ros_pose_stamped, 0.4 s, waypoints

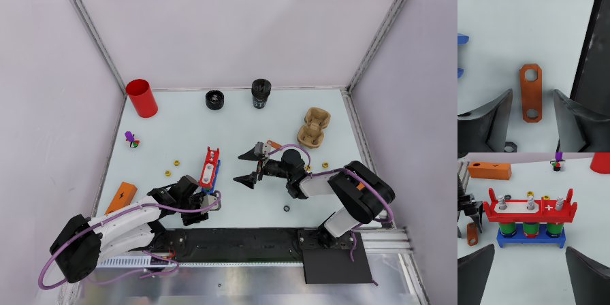R 231 5 150, 20 98 -4, 98 -21 0, 87. L 99 164 20, 7 -50 -86, -99 -14 -1, 49. Camera -183 30 969, 51 1 -86, 0 -100 -2
right_pose: {position: {x: 0.2314, y: 0.0054, z: 0.1504}, orientation: {x: -0.560, y: -0.454, z: -0.537, w: 0.438}}
right_gripper: {position: 0.0871}
left_pose: {position: {x: 0.0995, y: 0.1635, z: 0.0200}, orientation: {x: 0.727, y: -0.636, z: 0.198, w: 0.169}}
left_gripper: {position: 0.0490}

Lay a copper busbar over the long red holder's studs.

right_pose: {position: {x: 0.2315, y: 0.0054, z: 0.1505}, orientation: {x: -0.560, y: -0.453, z: -0.538, w: 0.438}}
right_gripper: {position: 0.0878}
left_pose: {position: {x: 0.0991, y: 0.1639, z: 0.0182}, orientation: {x: 0.727, y: -0.636, z: 0.197, w: 0.169}}
left_gripper: {position: 0.0447}
